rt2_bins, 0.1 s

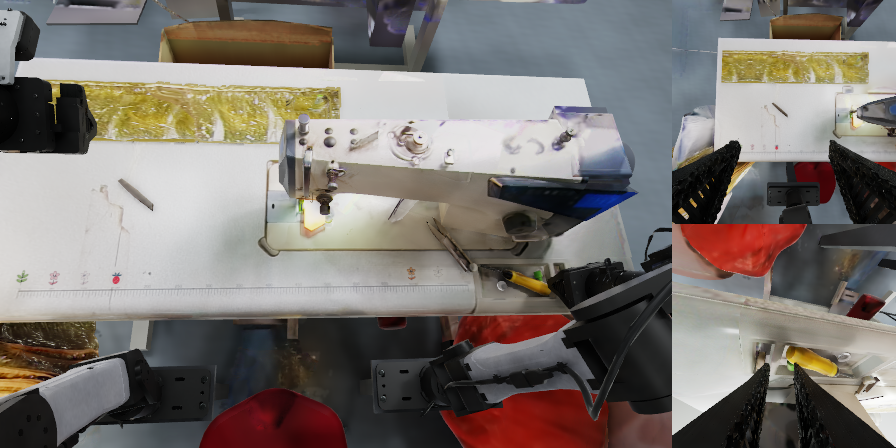R 160 -470 20, 30 11 -95, -20 98 5, 28. L 279 273 302, 46 -1 -89, 0 -100 1, 94. Camera -2 -2 723, 36 -9 -93, -4 -100 9

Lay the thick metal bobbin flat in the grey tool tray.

0 128 128 127 128 129 127 180 128 128 128 128 128 128 0
